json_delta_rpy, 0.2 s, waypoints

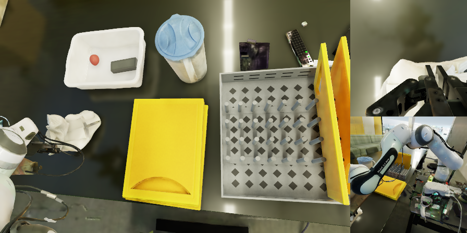R 518 492 126, -2 -1 -100, -7 100 -1, 12. Camera 453 -195 906, 25 24 -94, 6 -97 -24

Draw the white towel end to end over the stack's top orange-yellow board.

{"arm": {"position": {"x": -29.6, "y": -1.6, "z": -42.5}, "rotation": {"roll": 0.9, "pitch": -1.4, "yaw": -1.0}, "grip": 0.00}}
